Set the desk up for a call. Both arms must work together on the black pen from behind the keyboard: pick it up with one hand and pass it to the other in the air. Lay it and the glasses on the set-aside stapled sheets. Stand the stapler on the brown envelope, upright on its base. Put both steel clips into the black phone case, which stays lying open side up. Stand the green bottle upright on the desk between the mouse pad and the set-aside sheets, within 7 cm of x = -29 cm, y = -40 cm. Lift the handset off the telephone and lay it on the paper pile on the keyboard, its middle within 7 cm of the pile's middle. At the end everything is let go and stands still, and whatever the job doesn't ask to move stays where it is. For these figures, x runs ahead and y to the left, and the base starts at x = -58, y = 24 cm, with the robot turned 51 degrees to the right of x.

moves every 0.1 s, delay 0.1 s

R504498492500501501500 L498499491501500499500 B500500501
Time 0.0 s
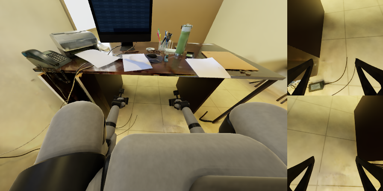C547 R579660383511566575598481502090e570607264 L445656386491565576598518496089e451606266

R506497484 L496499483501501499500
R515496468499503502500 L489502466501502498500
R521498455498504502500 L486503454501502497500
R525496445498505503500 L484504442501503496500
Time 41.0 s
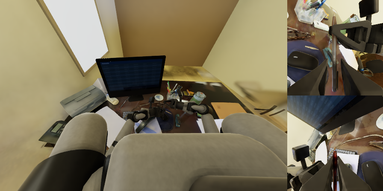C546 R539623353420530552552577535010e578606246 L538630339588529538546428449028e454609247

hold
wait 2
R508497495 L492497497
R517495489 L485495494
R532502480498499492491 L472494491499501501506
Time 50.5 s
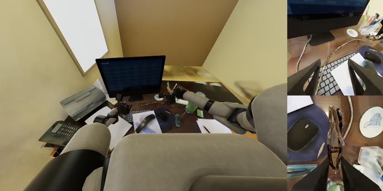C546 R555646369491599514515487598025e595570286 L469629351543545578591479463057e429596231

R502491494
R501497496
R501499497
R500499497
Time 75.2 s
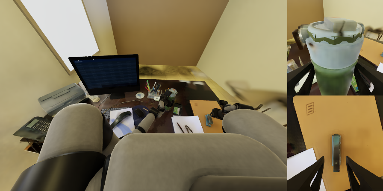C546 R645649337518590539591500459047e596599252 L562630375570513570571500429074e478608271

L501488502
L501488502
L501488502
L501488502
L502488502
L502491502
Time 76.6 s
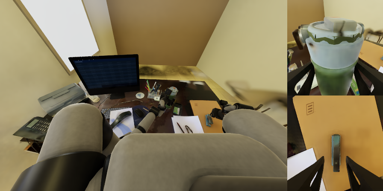C546 R645649337518590539591500459047e596599252 L562627375570511571571500430074e477608271

hold
L495500492
L491500484499502500490
L483504470499504501490
L476510459498504502490
L471511447498506502490
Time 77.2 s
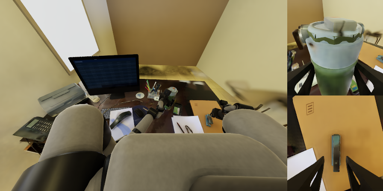C546 R645649337518590539591500459047e596599252 L558623368571508570570500428074e471609265

L467515442497507502490
L466513439498508502490
L466511439498507502490
L467510439498507502490
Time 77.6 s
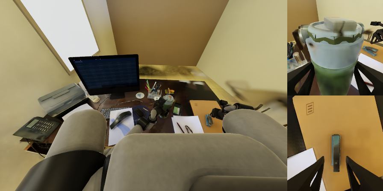C546 R645649337518590539591500459047e596599252 L546624346577509563563500423074e452608250

L466511440498506502490
L468511445499506502490
L471511450499506502490
L478513462498504502490
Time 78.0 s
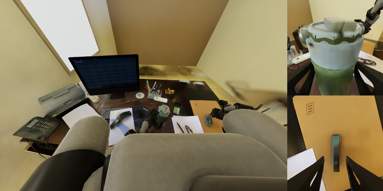C546 R645649337518590539591500459047e596599252 L534625324582509556556500417074e435600237

L484515472498503502490e478480497
L489517482e487487502
L491519488
L493517493
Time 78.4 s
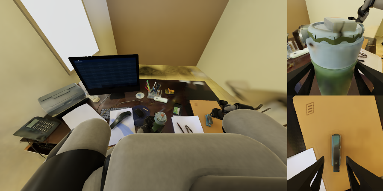C546 R645649337518590539591500459047e596599252 L529629315584510553554499416074e428594235

L496513494
L497510495
L498509495
L498506497
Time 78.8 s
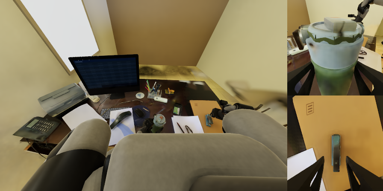C546 R645649337518590539591500459047e596599252 L528632313584510553554499416074e428594235

L498505498e498497504
L498505498500500501516e498497504
L498504498500500501516
L498505498500500502514
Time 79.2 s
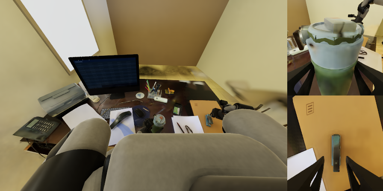C546 R645649337518590539591500459047e596599252 L528632313584509554554499416081e427594235

L498509497498501503500
L498507497
L499504498
L499503499
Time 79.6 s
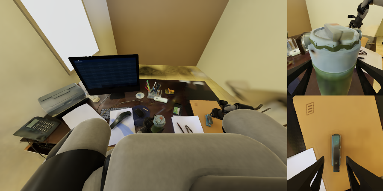C546 R645649337518590539591500459047e596599252 L528632313584509553554500416089e427594235

hold
hold
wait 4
R501500491498498501500 L493498495
R503501481496496502500 L485498491
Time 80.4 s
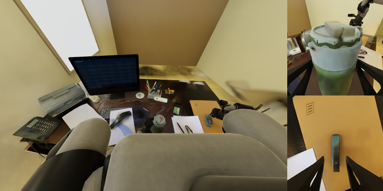C546 R645649337518590539591500459047e597599251 L527633313584511553553500415089e426592236

R505502464492493503500 L473494484
R506502455489490503500 L465492480
R509505443486489503494 L453493487500496500500
R508508436485488504494 L444493498500493500500
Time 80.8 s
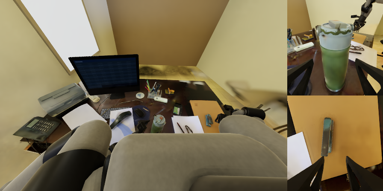C546 R649650322512595530595498468046e604593241 L515632307584510554554500416089e418583237

R508513432485488504494 L447492511501492500500
R507516433486487504500 L454494518500492501500
R505523440487488504500 L465495518500493501500
R505529444487489504500 L472494516501495501500
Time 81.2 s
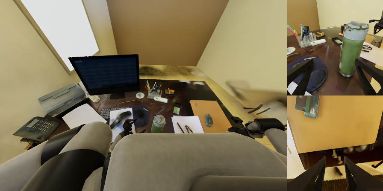C546 R654655296504599513599499483039e611582227 L495630311577511563564498423089e410570242

R502531462492494503500 L482495511501496500500
R502529478497498501500 L488496507501497500500
R499521494e492514501 L495496504
R501513500e491515502 L497497503
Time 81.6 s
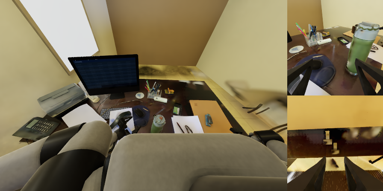C546 R655667282501600503600500491039e611579222 L489629314574511567567499426089e409566244

R497507505 L499497502
R496506503 L499496502
R499502502 L500496502
R497502501 L500496502
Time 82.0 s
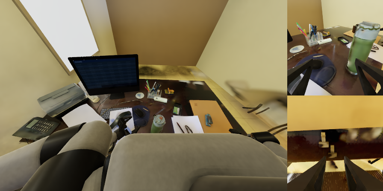C546 R656670282501600504600499491039e609582223 L488629315574511567567499426089e409566244

R497501501 L500497502
R497501501 L500497501
R497501501 L500498501
R497501501
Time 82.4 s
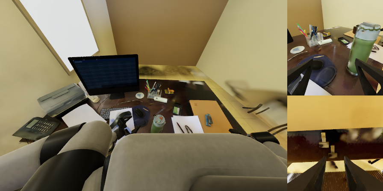C546 R656670282501600504600499491039e609582223 L488629315573511567567499426089e409566245

hold
hold
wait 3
R498503500500499500494
R497507500500498500494
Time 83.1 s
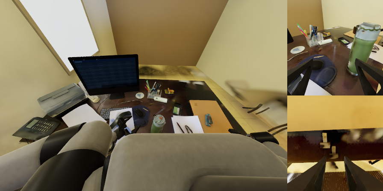C546 R655670282500600504600500491038e609583223 L488629315573511567568500426089e409566245

R498507500500499500494
R502505499
R504501500500500499477
R503500500500500499480e497504501
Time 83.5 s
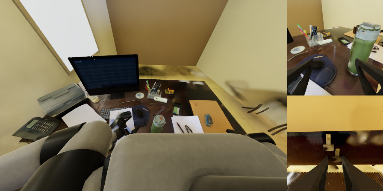C546 R654673282499600504600501493024e609583224 L488629315573511567568499426089e409566245

R501500499499500500490e496504500
R499500499499501500491
R498500498499501500491
R499495497
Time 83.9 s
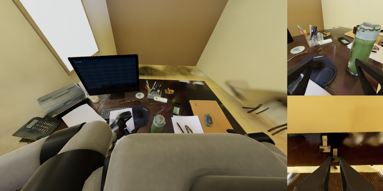C546 R655673283500600504600500493019e608584224 L488629315573511567568499426089e409566245

R499488499
R502480500
R501476500
R501480499
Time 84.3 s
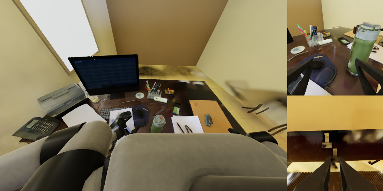C546 R655668283500600504600500492019e608584222 L488629315573511567568499426089e409566245

R500485498e495502495
R499492498e494505497
R500496499
R501497502
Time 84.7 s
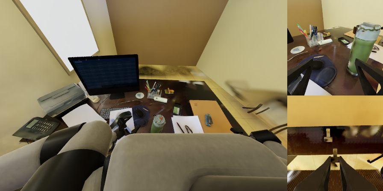C546 R654664282500600502600500493019e607584220 L488629315573511567568499426089e409566245

R502496502
R502496502
R502497501
R502497501
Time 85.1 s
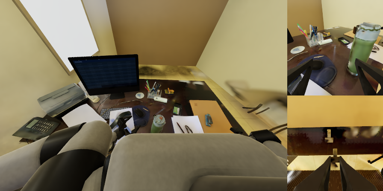C546 R654664282500600503600501493019e607584220 L488629315573511567568499426089e409566245

R501498500
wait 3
R495496508501499500490
R491494516502498500490
R483491530503496500490
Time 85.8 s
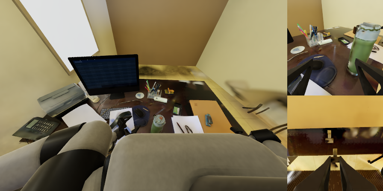C546 R653663284500600504600500493019e607584221 L488629315573511567568499426089e409566245

R477490538503495499490
R470489548504493499490
R469488553506492499490
R466488556506492499490e500508527
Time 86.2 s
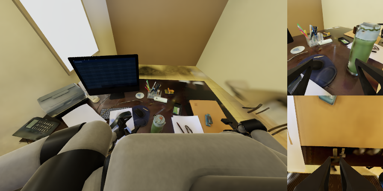C546 R643659300500600509600500501019e608585228 L488629315573511567568500426089e409566245

R465490556505493499490
R465491557506493499490
R467490558507492498490
R466493557506496497490
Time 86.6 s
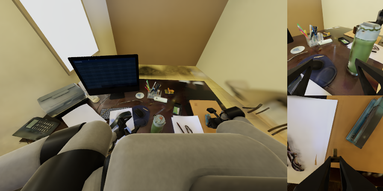C546 R628657321498599515599500512019e608589240 L488629315573511567568500426089e409566245

R465495556504499497490
R465497556504501497490
R466497557505501496490
R463500556504501497490
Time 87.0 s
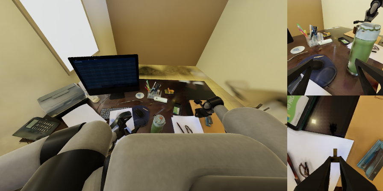C546 R612656343501598521599496515019e602593257 L488629315573511567568500426089e409566245

R461503554503502498490
R464504549503502498490
R465504545504501498490
R473505535503500498490e479494529
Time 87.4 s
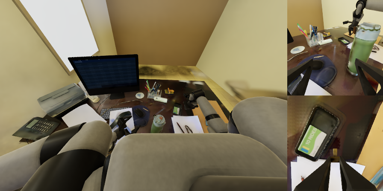C546 R598658363505597524599493511019e590595275 L488629315573511567568500426089e409566245

R479504526e486492522
R489502516502499498490
R494500512502500498490
R497502505
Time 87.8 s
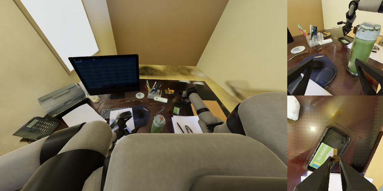C546 R591660372505596526599492511019e583594283 L488629315573511567568500426089e409566245

R499501502
R502500501
R502500501
R502500501
R502500501
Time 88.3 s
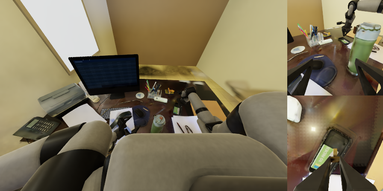C546 R590660373505596526599492511019e582594284 L488629315573511567568500426089e409566245

hold
hold
hold
hold
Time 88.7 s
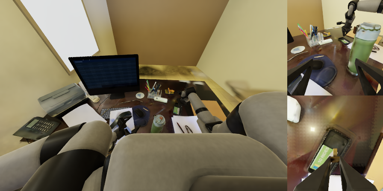C546 R590660373506596527599491511019e582594284 L488629315573511567568500426089e409566245

hold
R499506502
R499512504500499499490
R498517503
R496517503
R498513502
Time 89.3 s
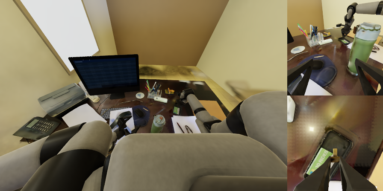C546 R590666374507596527599489512019e581593286 L488629315573511567568500426089e409566245

R497509502
R498504502
R498502502
R499501501500500500514
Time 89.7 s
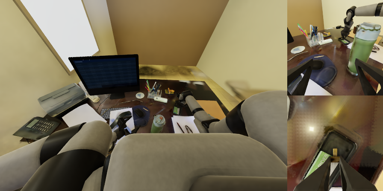C546 R590670374507596526599490512019e579593287 L488629315573511567568500426089e409566245

R500500500500500500511
R499499501500500500508
R499498501
hold
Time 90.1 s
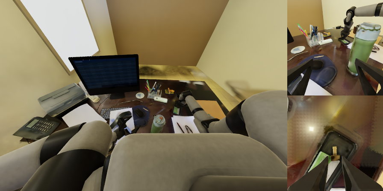C546 R590670374507596526599489512029e579593287 L488629315573511567568500426089e409566245

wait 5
R500490498
R499481497
R508471485499501500500
R518467473498503500500
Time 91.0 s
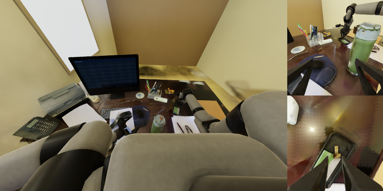C546 R588663375506596527599490512029e581594285 L488629315573511567568500426089e409566245

R533480454496504501500
R543491444495505501500
R545498437493505502500
R541499438494505503500
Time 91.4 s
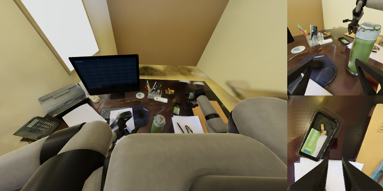C546 R601654358507597524599491507029e591596272 L488629315573511567568500426089e409566245

R540498441494504503500
R540500440494504502500
R538502440494504502500
R538504439494504503500
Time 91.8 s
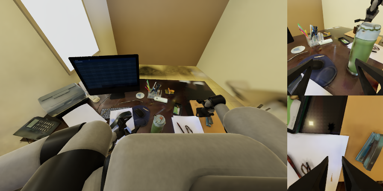C546 R618653336506598518600494501029e602594254 L488629315573511567568500426089e409566245

R536506440493504503505e520480458
R537506442494503502505e518477461
R540507443495503501505
R540510440494504503500
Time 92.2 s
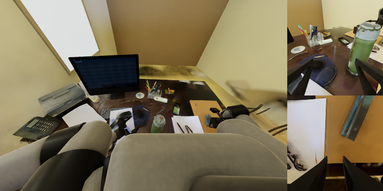C546 R634654314504599511600497495034e608588238 L488629315573511567568500426089e409566245

R532517444494504504500
R530520450495504503500
R519525466497502502500
R513527480
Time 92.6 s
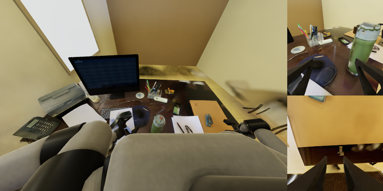C546 R648661293501600505599499489035e610583228 L488629315573511567568500426089e409566245

R503521493
R503513499
R503506504
R502503503
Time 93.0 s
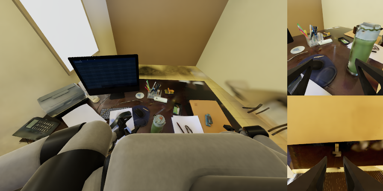C546 R650670289500600503599500489035e609585227 L488629315573511567568500426089e409566245

R502501502
R502500501
R502499501
R502498501
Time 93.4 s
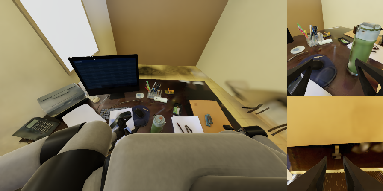C546 R650671290500600504599500489035e609585228 L488629315573511567568500426089e409566245

R502498501
R502499501
R502499501
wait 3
R501502501
R502506500
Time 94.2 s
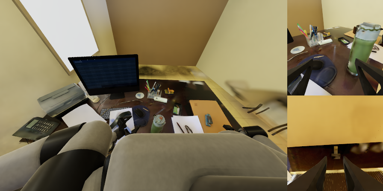C546 R650671290500600504599500489035e609585228 L488629315573511567568500426089e409566245

R501506500500500500495
R500505500500500500495
R499502501500500500476
R500500500500500500479
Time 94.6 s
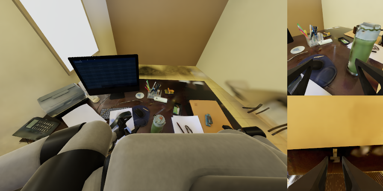C546 R651673290500600504599500489025e609585229 L488629315573511567568500426089e409566245

R500500499500500501490
R500500499499500501491
R499500499499500500491
R498495498
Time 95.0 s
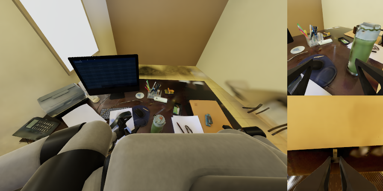C546 R651673290501600504599500489019e609585229 L488629315573511567568500426089e409566245

R498489499
R499480499
R499476500
R497481500
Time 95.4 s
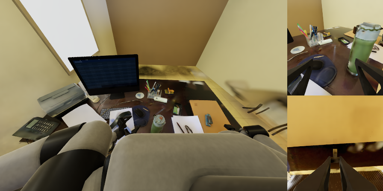C546 R652668290502600504599498489019e610584228 L488629315573511567568500426089e409566245

R496486498
R496492498
R497496500e497502499
R497499500e497503500
